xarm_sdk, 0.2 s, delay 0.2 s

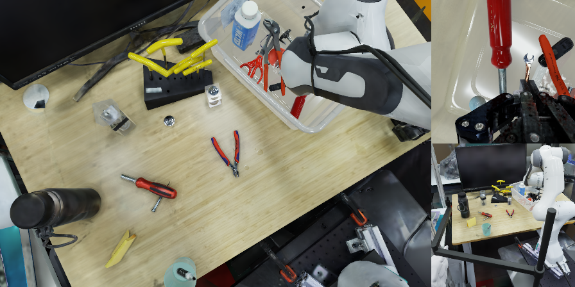R 541 -221 34, -1 0 -100, 89 45 -1, 6. Camera 433 150 746, 12 -10 -99, -59 -81 0
arm.set_servo_cartesian([541.4, -220.9, 34.5, -179.3, 0.0, 116.9])
arm.set_gripper_position(54)

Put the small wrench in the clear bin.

arm.set_servo_cartesian([540.9, -217.1, 22.3, -179.9, -0.1, 117.2])
arm.set_gripper_position(2)
